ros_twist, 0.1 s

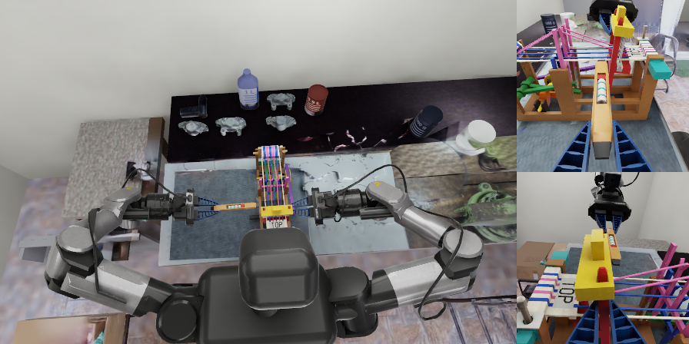R 278 -106 189, 2 97 -25, 99 1 12, 10. L 301 145 171, 1 -97 -26, -100 -2 0, 20. Camera 21 -1 1133, 39 -1 -92, -6 -100 -2

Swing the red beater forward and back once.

right_twist: {linear: {x: 0.069, y: 0.000, z: 0.006}, angular: {x: -0.01, y: 0.42, z: -0.02}}
right_gripper: {position: 0.000}
left_twist: {linear: {x: 0.000, y: 0.000, z: 0.000}, angular: {x: 0.00, y: 0.00, z: 0.00}}
left_gripper: {position: 0.000}
